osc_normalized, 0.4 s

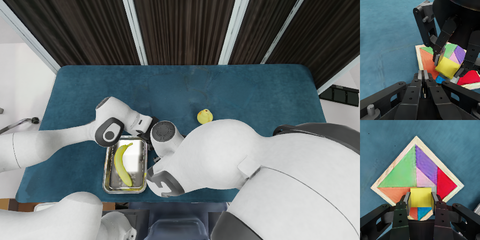R 293 43 34, -1 0 -100, -53 85 0, 32. L 350 56 39, -27 -69 -67, -93 36 0, 1. Camera 104 -12 877, 40 1 -92, 3 -100 0

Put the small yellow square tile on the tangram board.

[-0.002, 0.001, 0.002, -0.001, 0.001, 0.013, -0.05, -0.002, -0.001, -0.053, 0.000, 0.000, 0.000, 1.00]
